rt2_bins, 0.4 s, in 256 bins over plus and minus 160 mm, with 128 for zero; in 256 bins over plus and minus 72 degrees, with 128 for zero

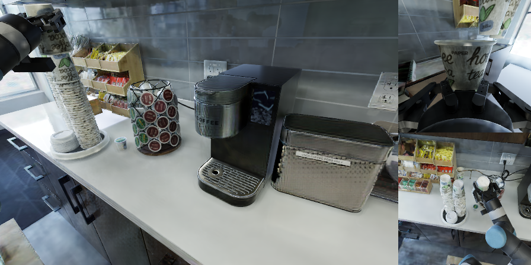R 424 142 499, 75 56 35, -60 80 2, 61. Camera 169 -544 457, 71 52 -48, 58 -81 -3

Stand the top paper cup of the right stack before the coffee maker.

0 128 128 128 128 128 128 72
